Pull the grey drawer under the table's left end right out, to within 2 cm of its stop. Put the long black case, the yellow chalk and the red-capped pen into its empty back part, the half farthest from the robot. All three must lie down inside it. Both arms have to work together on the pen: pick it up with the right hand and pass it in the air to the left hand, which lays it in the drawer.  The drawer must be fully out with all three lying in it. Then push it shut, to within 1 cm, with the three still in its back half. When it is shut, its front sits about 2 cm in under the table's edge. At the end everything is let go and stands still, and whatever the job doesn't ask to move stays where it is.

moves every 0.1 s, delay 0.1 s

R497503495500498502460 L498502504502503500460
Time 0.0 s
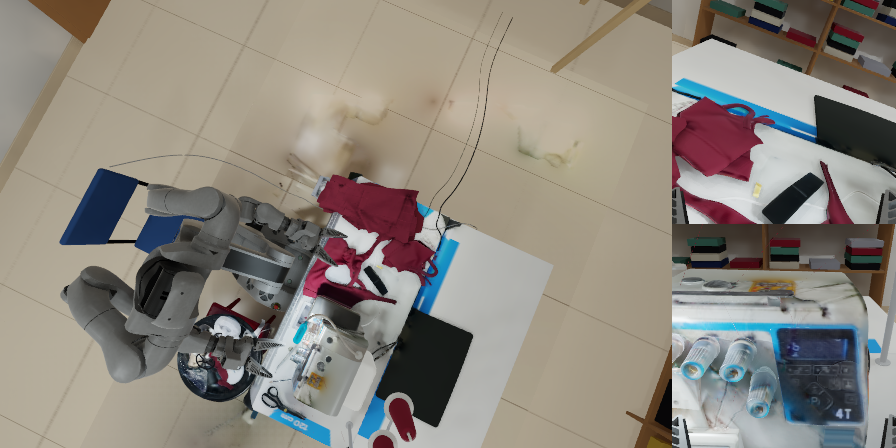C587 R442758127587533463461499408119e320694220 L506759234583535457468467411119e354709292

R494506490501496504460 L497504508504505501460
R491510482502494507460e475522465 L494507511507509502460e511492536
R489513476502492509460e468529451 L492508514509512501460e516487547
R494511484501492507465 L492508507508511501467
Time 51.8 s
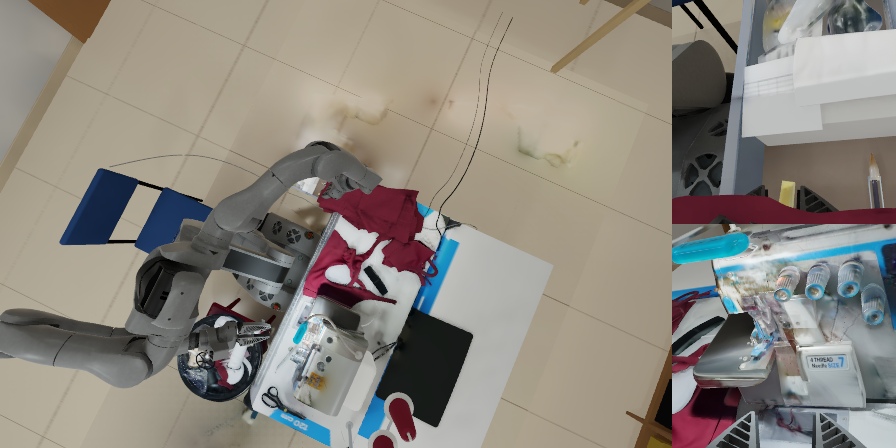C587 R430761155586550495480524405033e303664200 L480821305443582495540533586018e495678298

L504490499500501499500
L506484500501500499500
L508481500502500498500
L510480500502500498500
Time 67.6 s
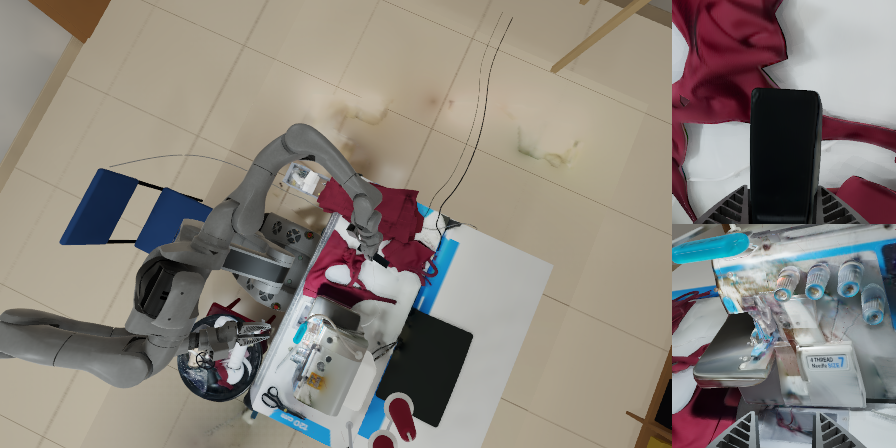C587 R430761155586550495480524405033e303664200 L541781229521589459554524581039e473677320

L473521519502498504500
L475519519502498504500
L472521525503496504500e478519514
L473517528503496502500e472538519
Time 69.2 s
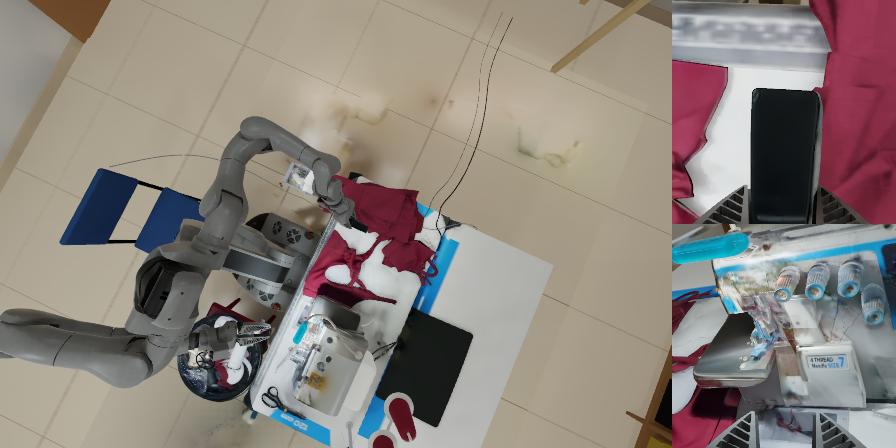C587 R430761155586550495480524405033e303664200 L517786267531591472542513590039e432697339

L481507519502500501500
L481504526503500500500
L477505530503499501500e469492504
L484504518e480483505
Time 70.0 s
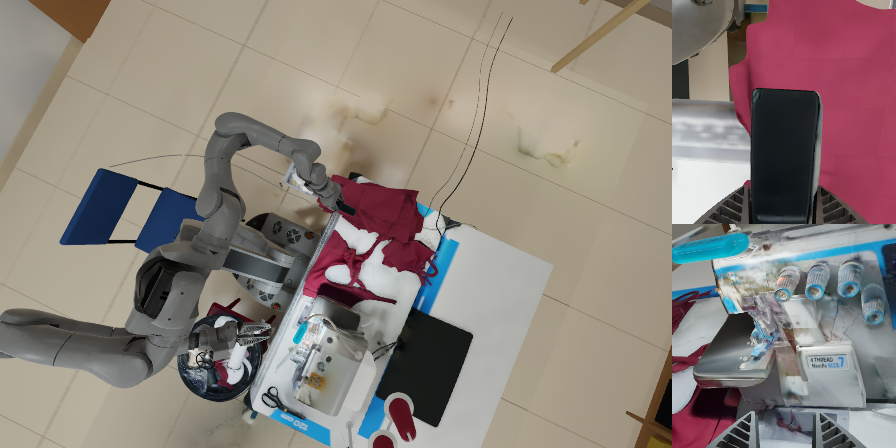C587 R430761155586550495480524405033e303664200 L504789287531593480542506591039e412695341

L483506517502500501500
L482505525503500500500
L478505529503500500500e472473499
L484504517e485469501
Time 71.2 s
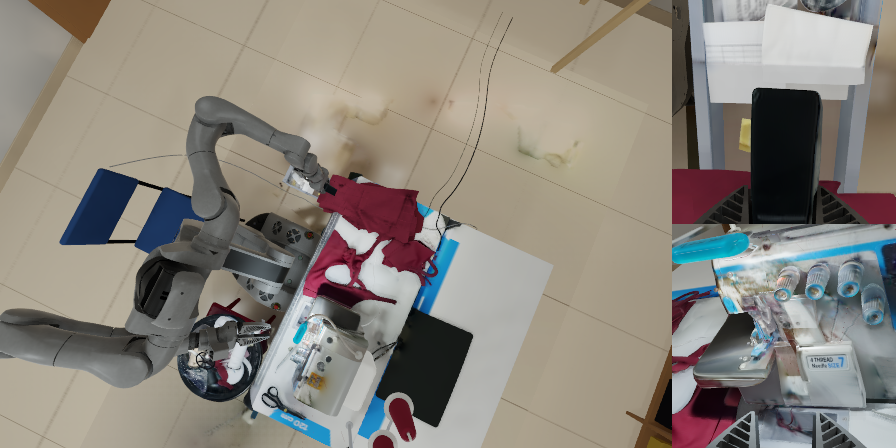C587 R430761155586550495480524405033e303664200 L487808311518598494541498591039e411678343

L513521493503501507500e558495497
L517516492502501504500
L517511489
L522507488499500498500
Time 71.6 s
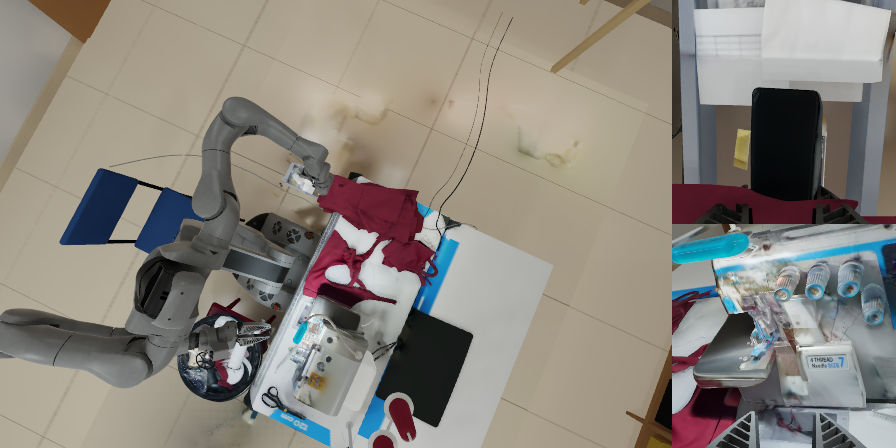C587 R430761155586550495480524405033e303664200 L490816310508600498541499591039e428679342

L516507490497500493500
L508509495495500490500e480499504
L500510497494500489500e471499505
L496511499494499490500
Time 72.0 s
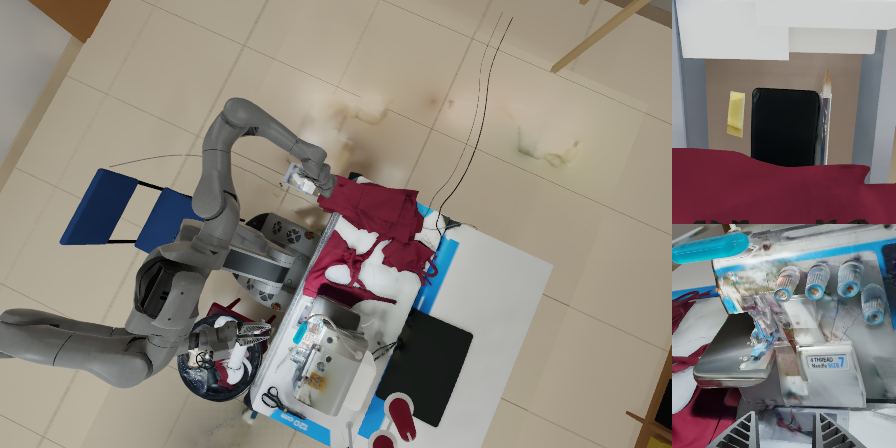C587 R430761155586550495480524405033e303664200 L495819307518598494542498591039e428680342

L498508498495499492500
L500505498497499494500
L500502498498499496514
L498501499499500499513
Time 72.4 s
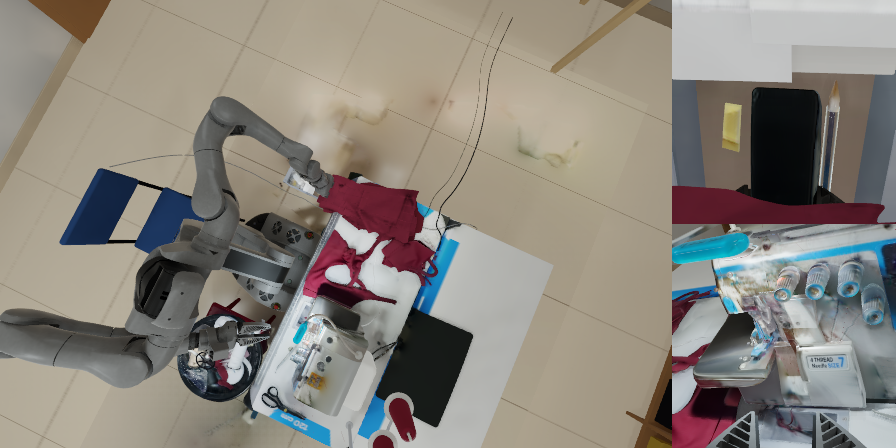C587 R430761155586550495480524405033e303664200 L495822307528595489541499591040e419680343

L497501500500500500509
L498501502
L499501502
L499501501
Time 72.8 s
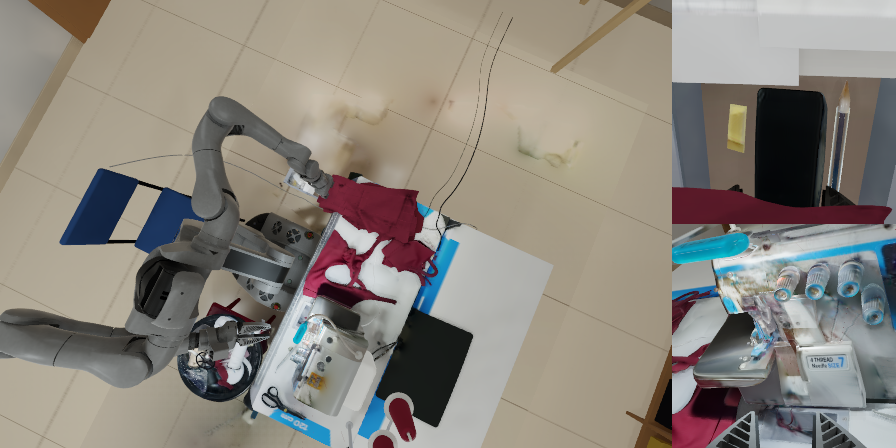C587 R430761155586550495480524405033e303664200 L495822306529595488541499591049e418680343

L499501501
L497496502
L496491502500500499500
L494485502499500497500
L493481502498500497500
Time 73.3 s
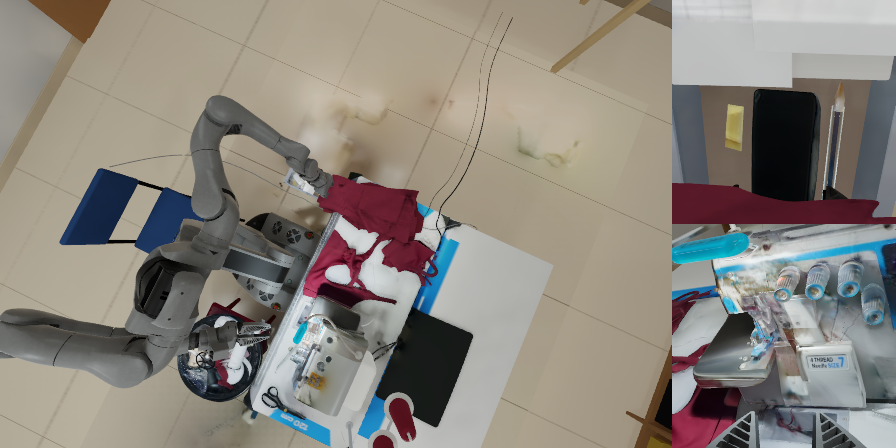C587 R430761155586550495480524405033e303664200 L494819307530595488541498591050e416678343

L493478502498499497500
L492478501498499497500
L494488500
L497497500e490501499
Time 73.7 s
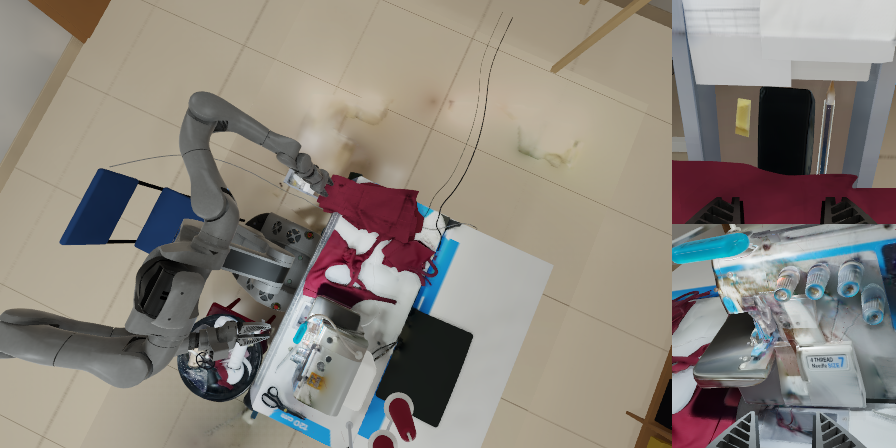C587 R430761155586550495480524405033e303664200 L492811308533593486541499591050e408673343

L501499498e495503499
L501499497
L500499498
L500500498
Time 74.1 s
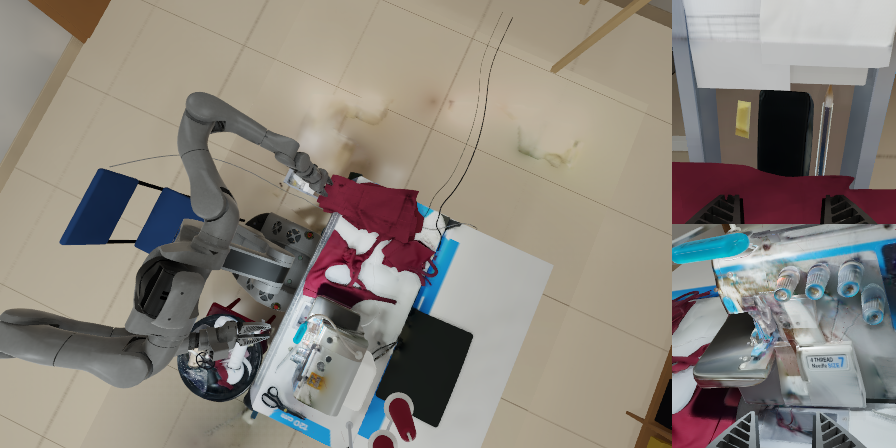C587 R430761155586550495480524405033e303664200 L492811308534593486541499591050e405673342

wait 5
L492499504500500499494
L483498508500501499494
L472498514500500500488
L467498517499500500488
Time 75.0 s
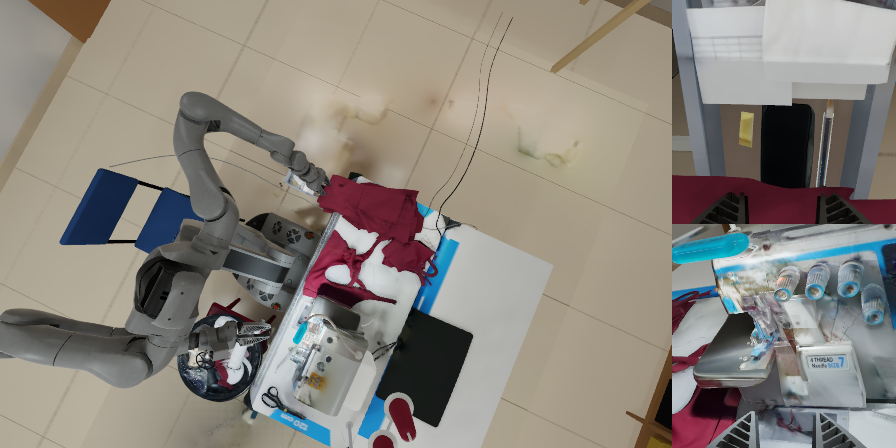C587 R430761155586550495480524405033e303664200 L488810310535592485541499591041e401671342

L464498518499500499488
L476499513500499499488
L477498513501499500488
L472498515500500500488
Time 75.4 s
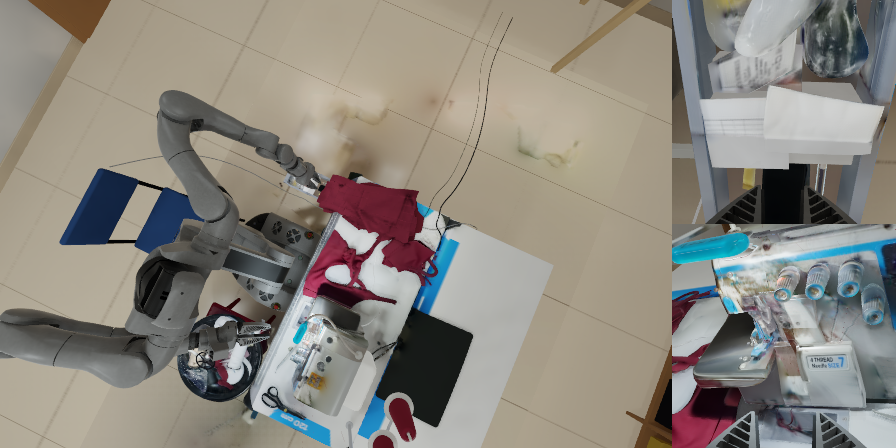C587 R430761155586550495480524405033e303664200 L477810315536592484541499591020e392665339

L465498518500500500491e473488487
L475498515500499499493e478494489
L477498515500499499495
L471498517
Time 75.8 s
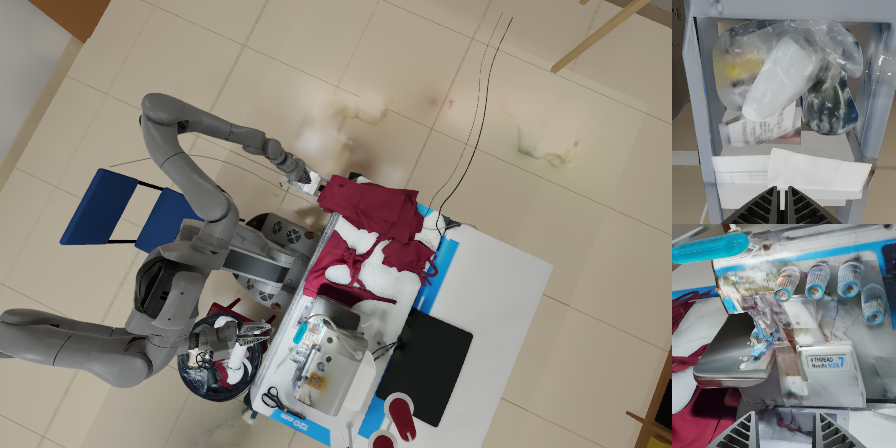C587 R430761155586550495480524405033e303664200 L466809320537591483542500591002e384661335

L465497520
L476498515e479497487
L476498515500500499500e477500486
L471498517
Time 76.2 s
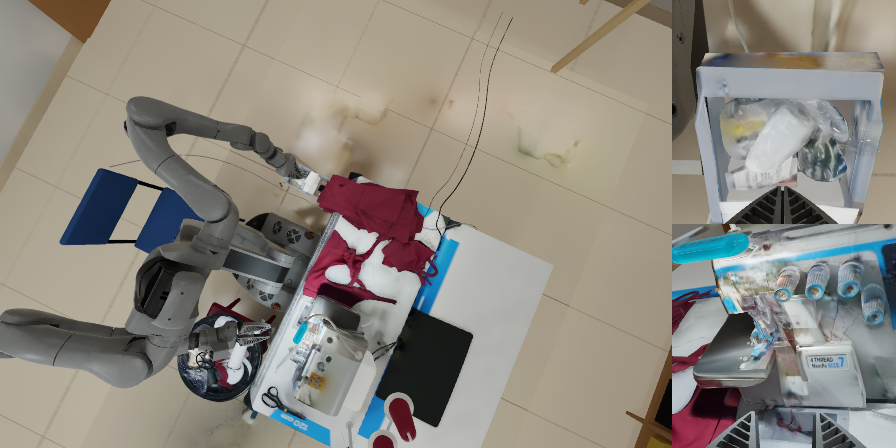C587 R430761155586550495480524405033e303664200 L455808325537591483543500591000e378658330

L466497520
L476498515
L476499515501499499500e483502487
L470499516e480504484
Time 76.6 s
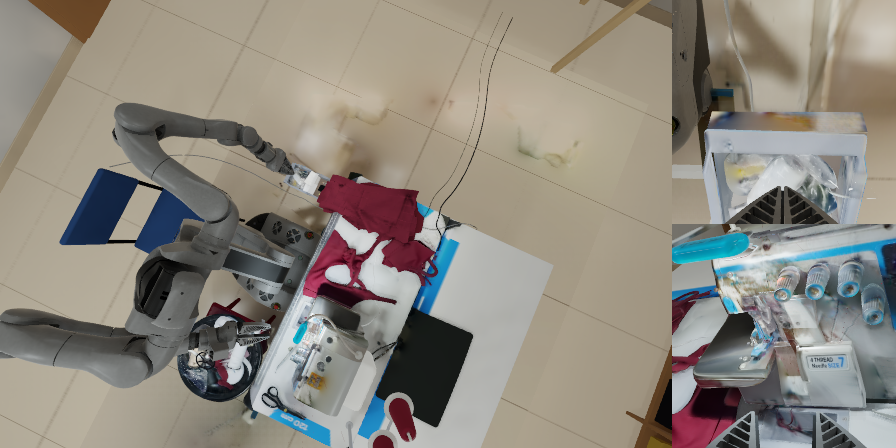C587 R430761155586550495480524405033e303664200 L445807330538591483542499591000e372656326

L467499519500499499500
L479499513
L487513509
L489527506e495527502
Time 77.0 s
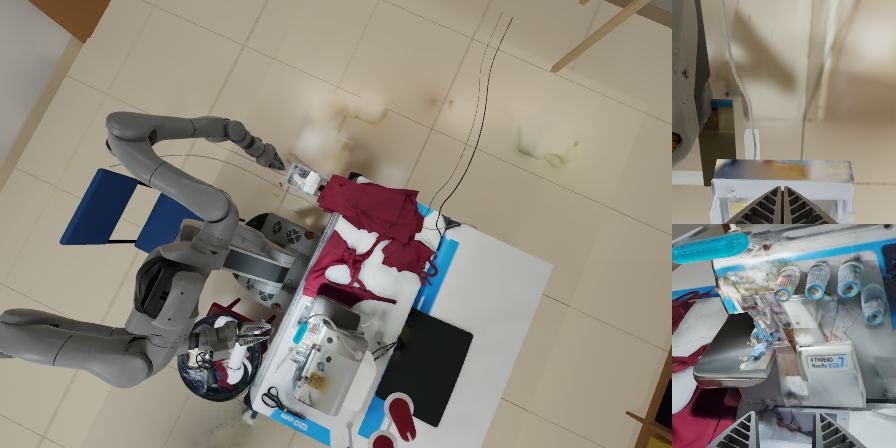C587 R430761155586550495480524405033e303664200 L434808335539590483542499591000e366658322

L498530502500500499500e497531504
L508526498
L513514496499501498500
L514505496
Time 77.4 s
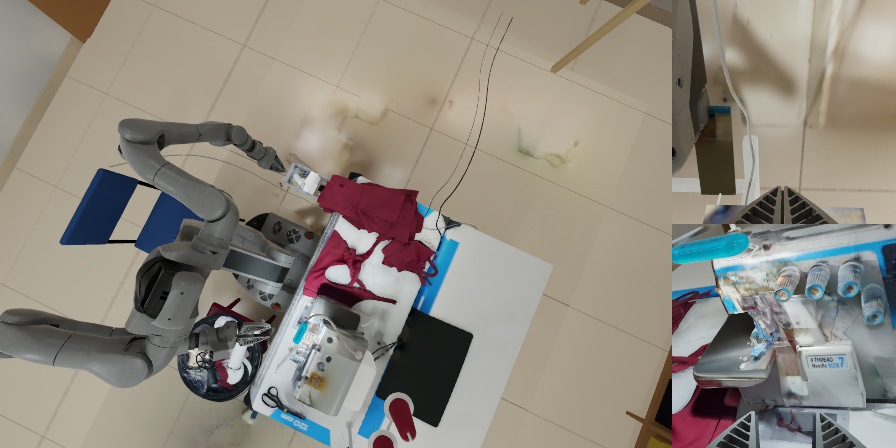C587 R430761155586550495480524405033e303664200 L434818335540590482542499591000e365667323

L521502492499500497500
L530501487498500495500
L536501484497500493500
L537501484496499492500
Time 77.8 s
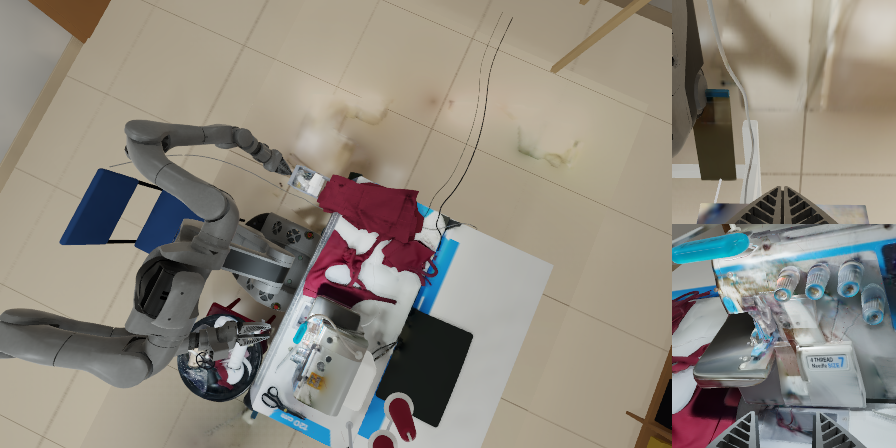C587 R430761155586550495480524405033e303664200 L443819332544587480543499590000e366672324

L532500486496499493500
L532500486497500494500
L534500485497500493500
L532500486497500493500
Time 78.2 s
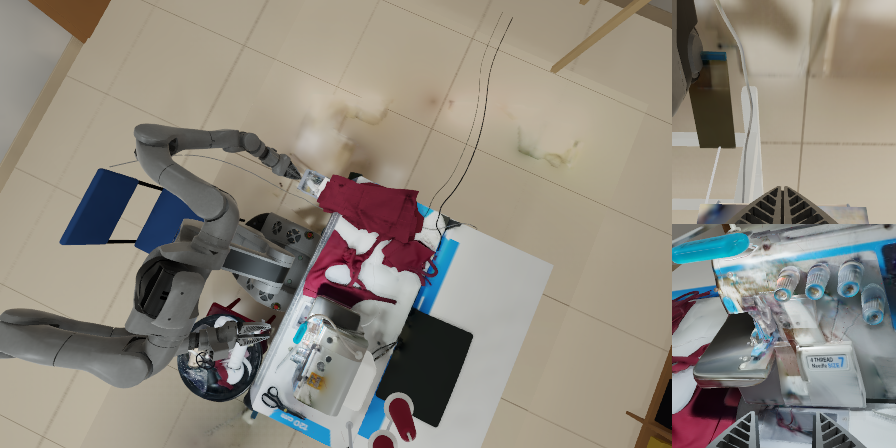C587 R430761155586550495480524405033e303664200 L455819326552582477542499591000e367679325

L532500486496500493500
L535500485496499493500
L531499487497499494500
L532499487497500493500
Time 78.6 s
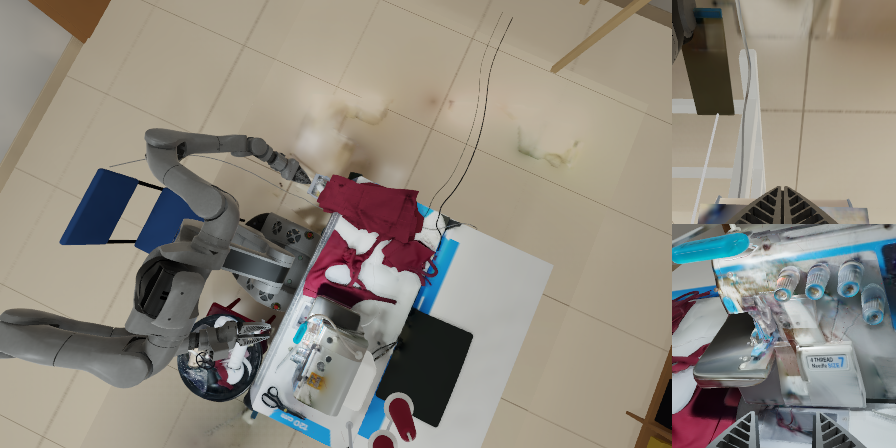C587 R430761155586550495480524405033e303664200 L467820320559576473542499591000e369686325

L534500486496500493500
L532500487497500493500
L532500486497500493500
L534500485497500493500
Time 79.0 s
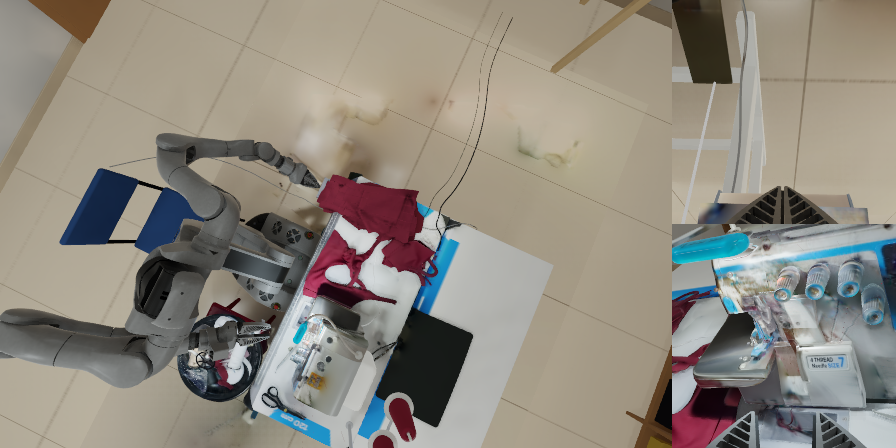C587 R430761155586550495480524405033e303664200 L479820314566569470542499591000e371695326

L531500487497500494500
L531500487497500493500
L534500486497500493500
L531500488498500494500e515519502
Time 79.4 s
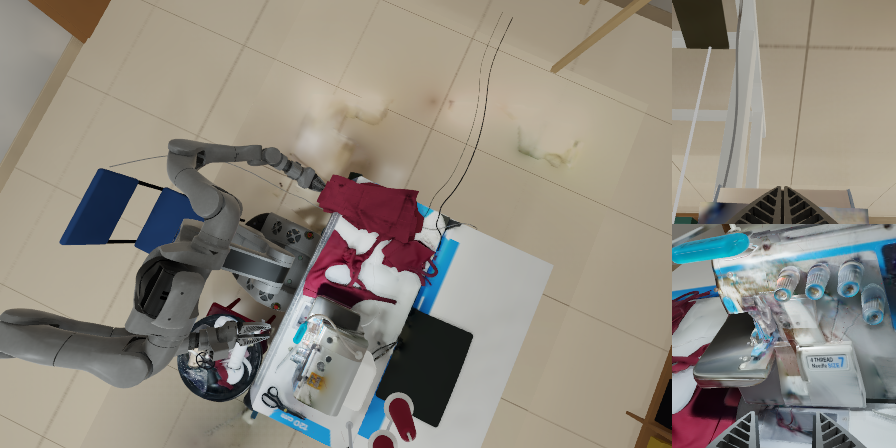C587 R430761155586550495480524405033e303664200 L491820308572561467542500591000e375703325

L526499490499500496500e514513503
L522499492499500497500
L519500493
L514500496
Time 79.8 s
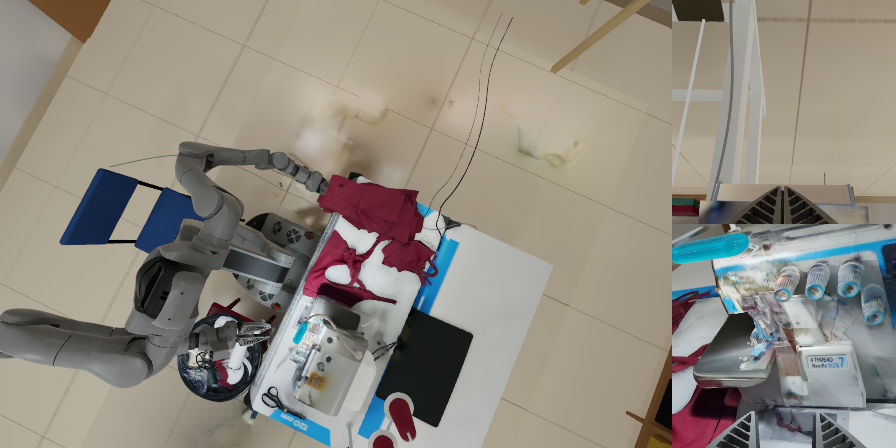C587 R430761155586550495480524405033e303664200 L501820304575557466542499591000e379709326

L511500497
L510500497
L509500497
L507500498
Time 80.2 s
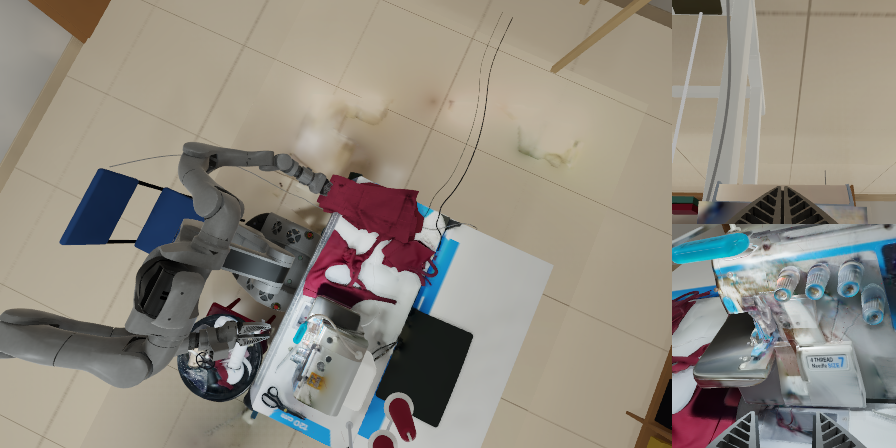C587 R430761155586550495480524405033e303664200 L505820302575557466542499591000e381711326

L506500498
L506500498
L506500499
L506500499
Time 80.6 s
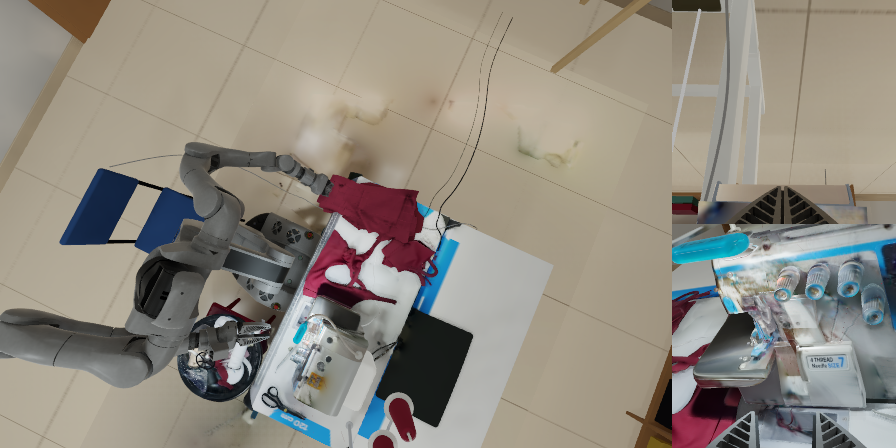C587 R430761155586550495480524405033e303664200 L507820301575557466542499591000e382712326

L504500499
L502500500
hold
hold
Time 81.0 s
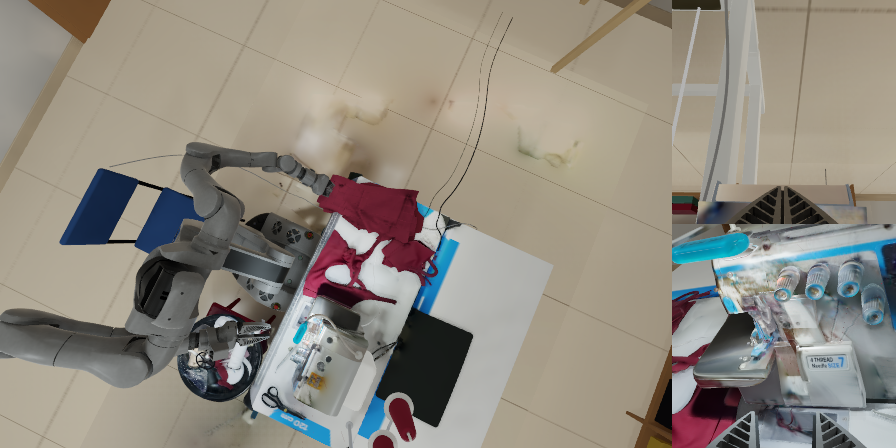C587 R430761155586550495480524405033e303664200 L508820301575557466542499591000e383712326

hold
L502500500
L503500500
L502500499
L501500500
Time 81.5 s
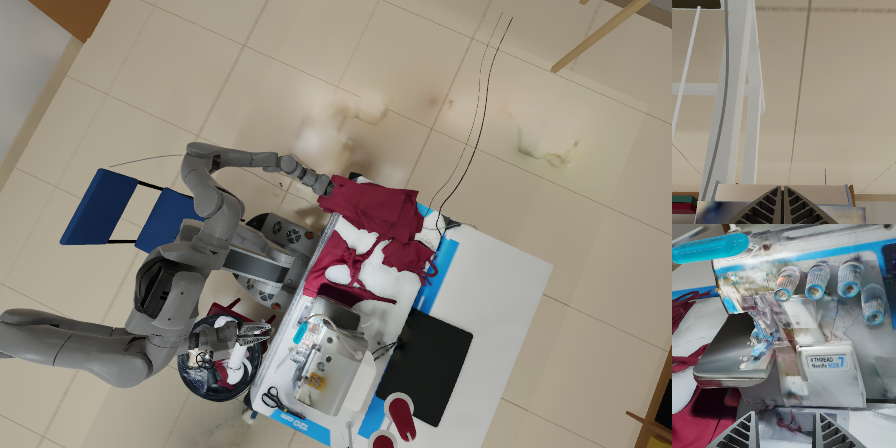C587 R430761155586550495480524405033e303664200 L509820301575557466542499591000e383712326

L501500500
L502500499
hold
hold
L501500500
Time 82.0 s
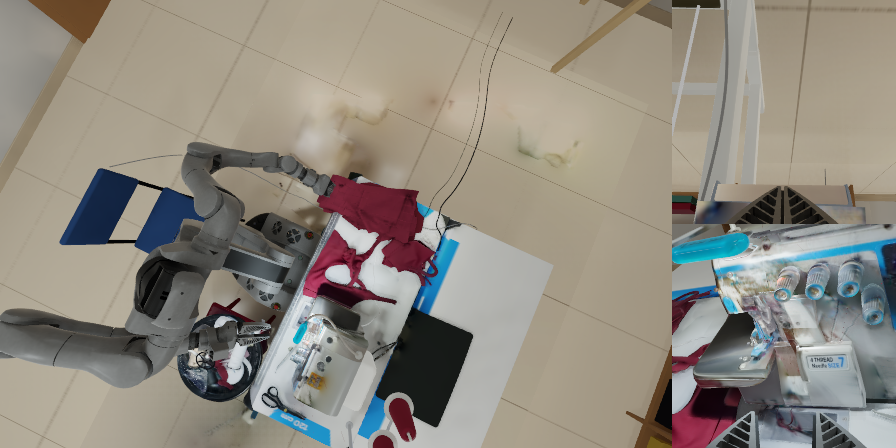C587 R430761155586550495480524405033e303664200 L509820300575557466542499591000e383712326

L502500499
hold
hold
L500500500
hold
L499499500
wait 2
L491498504
L483497508
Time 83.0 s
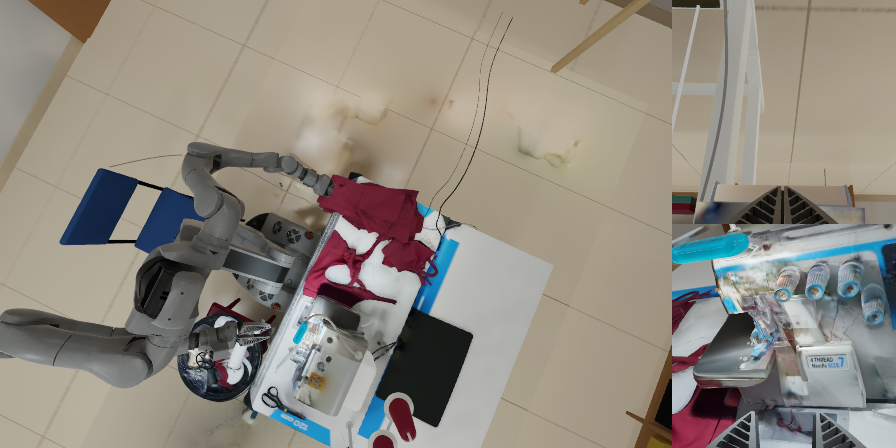C587 R430761155586550495480524405033e303664200 L509820301575557466542499591000e383712326

L473495513500500500540
L467494516500500500540
L465494517500499501540
L462483519500499501525
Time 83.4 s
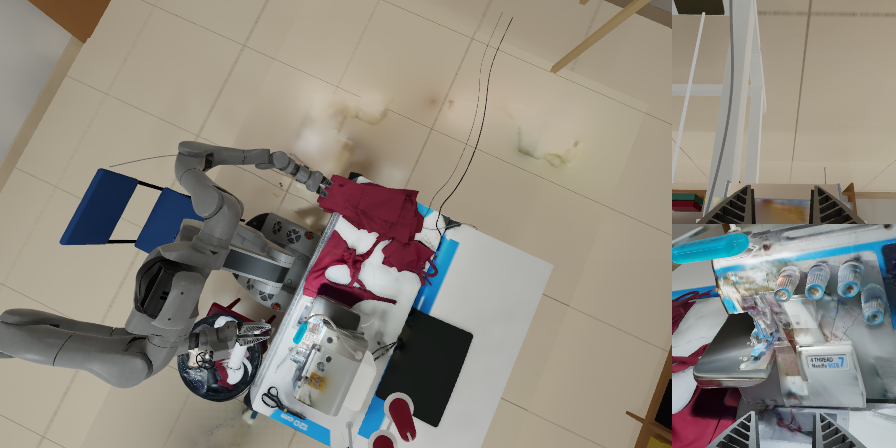C587 R430761155586550495480524405033e303664200 L499817305575556466542499591040e377707326

L458471520501500500515
L456466520501500500505
L457465519
L473479512
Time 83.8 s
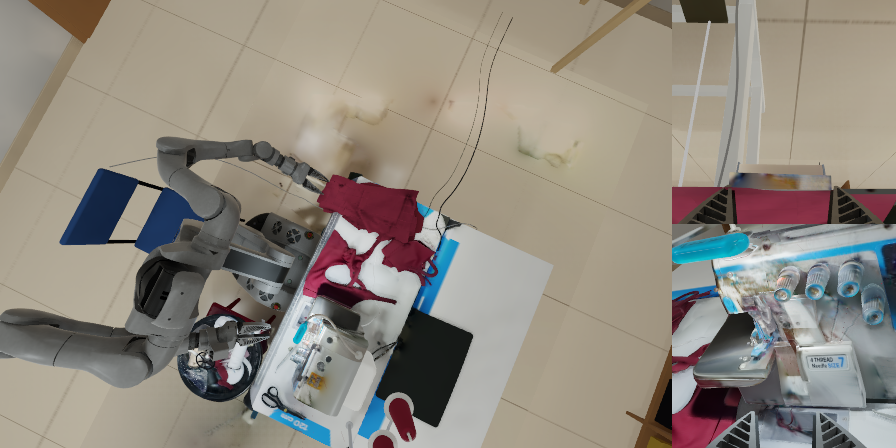C587 R430761155586550495480524405033e303664200 L485806312576556466542499591059e369695324

L488494505
L498499500
hold
hold
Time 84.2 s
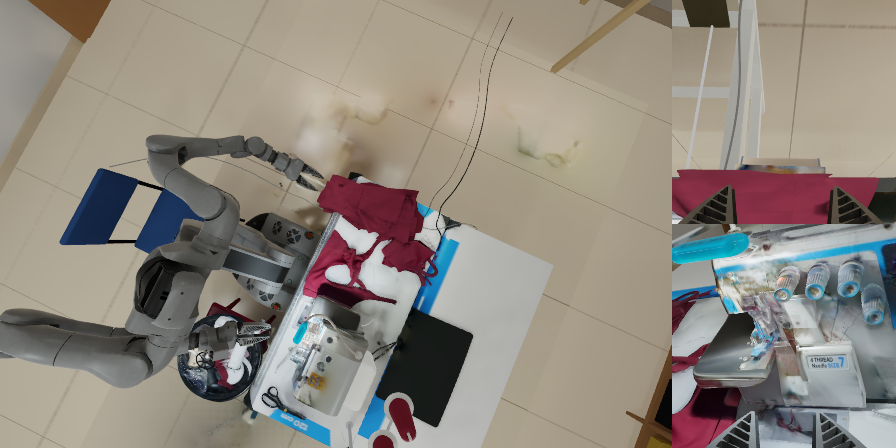C587 R430761155586550495480524405033e303664200 L480803314575557466541499591059e366689323

hold
hold
hold
hold
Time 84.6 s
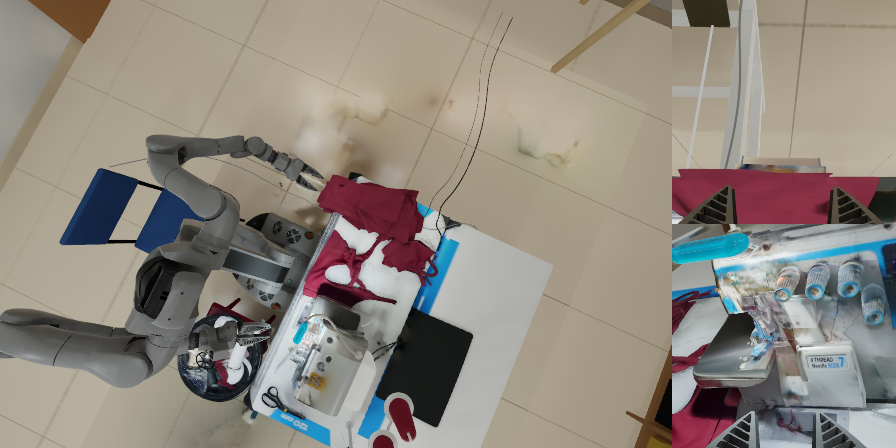C587 R430761155586550495480524405033e303664200 L480803314575556466541499591059e366689323

hold
hold
hold
hold
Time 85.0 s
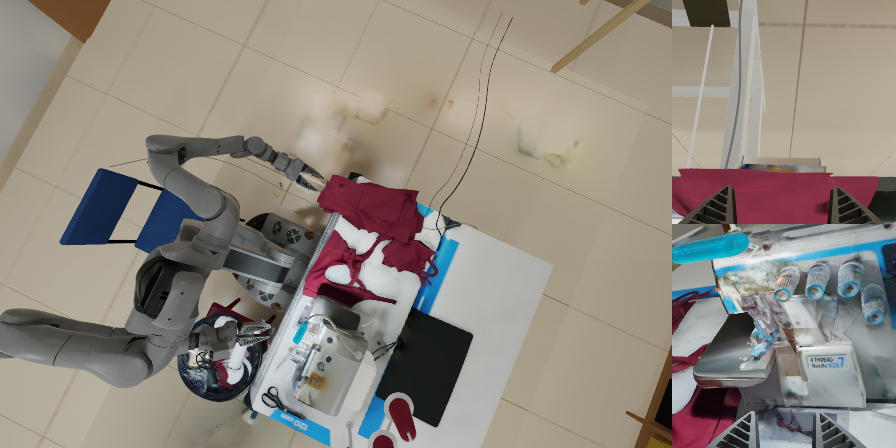C587 R430761155586550495480524405033e303664200 L480802314575556466541499591059e366689323

hold
hold
hold
hold
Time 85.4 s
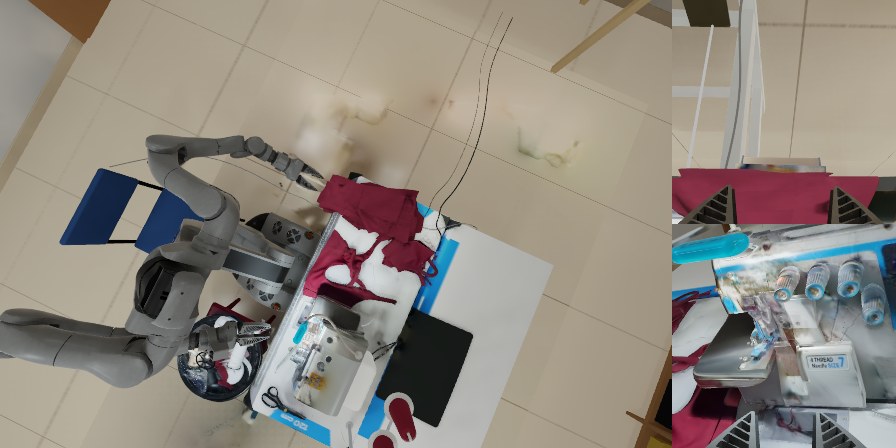C587 R430761155586550495480524405033e303664200 L480802314575556466541499591059e366689323

done
